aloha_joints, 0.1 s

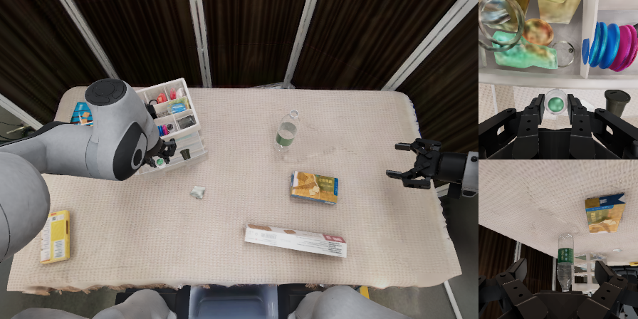R joints -47 12 0 -131 54 107 -9, 424 -455 180, 38 73 -57, -89 46 0, 85. L joints -14 -8 10 -151 2 143 -71, 420 217 160, 0 0 -100, 34 -94 0, 29. Camera 148 -13 858, 37 0 -93, 1 -100 1
[-0.244, -0.138, 0.170, -2.642, 0.042, 2.503, -1.247, 0.34, -0.825, 0.214, -0.002, -2.279, 0.936, 1.861, -0.150, 1.00]

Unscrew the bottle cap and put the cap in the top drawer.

[-0.245, -0.129, 0.169, -2.635, 0.039, 2.504, -1.247, 0.55, -0.825, 0.208, -0.004, -2.282, 0.930, 1.863, -0.147, 1.00]
